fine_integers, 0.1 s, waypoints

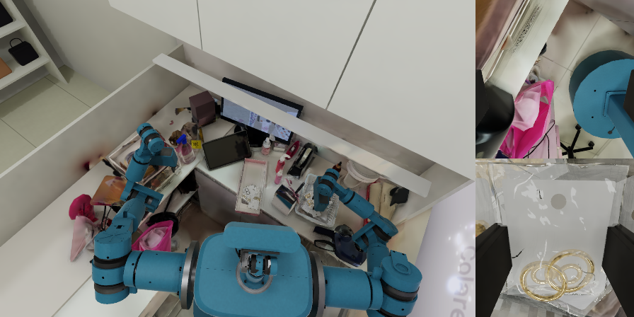R 438 -329 58, 0 -4 -100, -100 3 0, 47. L 470 405 230, 4 -3 -100, -2 -100 3, 72. Camera -110 48 1288, 53 2 -85, 8 -100 2
43765,-32919,5842,21705,-22297,389,4711,46953,40547,23026,31106,-355,551,7200

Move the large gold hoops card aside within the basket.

40609,-33580,5242,21834,-22181,244,4358,46949,40552,23035,31108,-357,553,7200
